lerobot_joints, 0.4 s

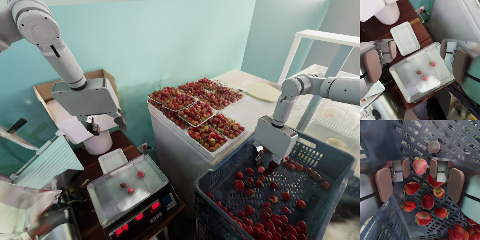R joints 7 75 -38 -44 119 74 83, 588 -402 148, -2 -6 -100, -90 -44 5, 52. L joints -19 65 -6 -78 95 -96 118, 603 301 392, 37 5 -93, 14 -99 0, 102. Torso joints 362. Base. Camera 60 0 874, 78 1 -62, 1 -100 -1
{"right_j1.pos": 7.4, "right_j2.pos": 75.1, "right_j3.pos": -37.8, "right_j4.pos": -43.5, "right_j5.pos": 119.4, "right_j6.pos": 74.0, "right_j7.pos": 83.3, "right_grip.pos": 52, "left_j1.pos": -19.2, "left_j2.pos": 64.7, "left_j3.pos": -6.1, "left_j4.pos": -78.1, "left_j5.pos": 94.8, "left_j6.pos": -96.3, "left_j7.pos": 118.2, "left_grip.pos": 100, "t1.pos": 361.7, "forward.pos": 0.0, "left.pos": 0.0, "turn_left.pos": 0.0}

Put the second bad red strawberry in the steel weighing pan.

{"right_j1.pos": 7.0, "right_j2.pos": 75.1, "right_j3.pos": -37.8, "right_j4.pos": -43.4, "right_j5.pos": 119.3, "right_j6.pos": 73.7, "right_j7.pos": 83.3, "right_grip.pos": 51, "left_j1.pos": -19.2, "left_j2.pos": 64.7, "left_j3.pos": -6.1, "left_j4.pos": -78.1, "left_j5.pos": 94.8, "left_j6.pos": -96.3, "left_j7.pos": 118.2, "left_grip.pos": 99, "t1.pos": 361.7, "forward.pos": 0.0, "left.pos": 0.0, "turn_left.pos": 0.0}
